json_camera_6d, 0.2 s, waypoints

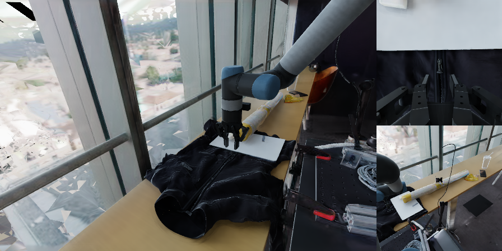R 176 75 751, 9 91 40, 80 18 -57, 32. Camera 474, -8 -91 -41
{"arm": {"position": [0.176, 0.075, 0.751], "rotation": [0.589, -0.374, 0.717, 0.804, 0.176, -0.568], "gripper": 0.032}}

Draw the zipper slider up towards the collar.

{"arm": {"position": [0.179, 0.109, 0.769], "rotation": [0.591, -0.373, 0.715, 0.802, 0.177, -0.570], "gripper": 0.032}}
